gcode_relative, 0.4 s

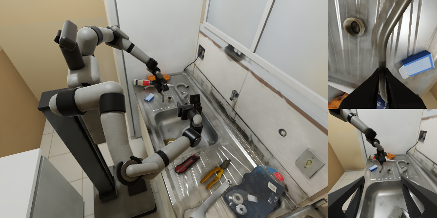R 431 -69 252, -1 100 -9, 100 0 -9, 69. L 406 313 50, 0 0 -100, -98 -18 0, 12. Camera 127 -670 854, 22 68 -70, 95 -30 0

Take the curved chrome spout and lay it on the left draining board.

T1 G91 G1 X6.2 Y-2.9 Z4.0 A-0.9 B-0.1 C-0.2 S70.4
T2 G91 G1 X-2.5 Y1.1 Z-26.2 A0.0 B-0.2 C0.0 S0.4
